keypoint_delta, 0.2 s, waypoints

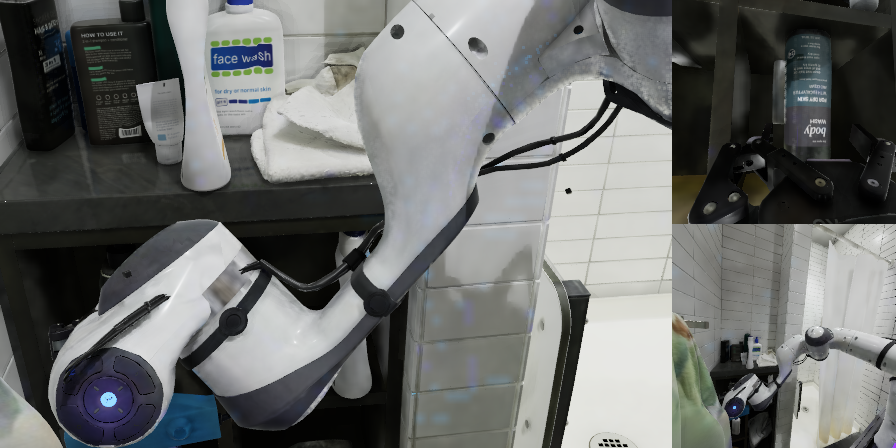R -231 469 653, -23 44 87, -97 0 -26, 88. Camera 599, 0 47 88, 100 0 0

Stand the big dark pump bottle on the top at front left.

R489509516503500498502501502
